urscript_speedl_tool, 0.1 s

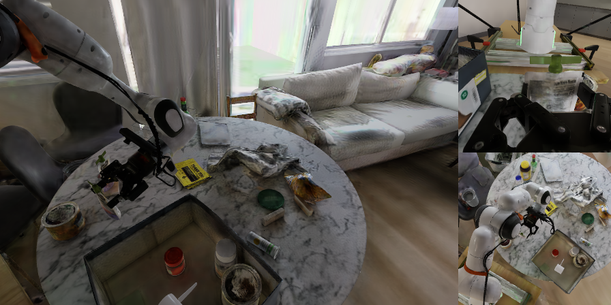R -334 442 418, -60 26 -76, -80 -8 60, 75. Camera 556, 1 57 82, 100 -1 0

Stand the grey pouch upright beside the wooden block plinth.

speedl(in_tool([-0.041, 0.022, 0.037, 0.00, 0.16, 0.02]), a=5)
rq_move(153)
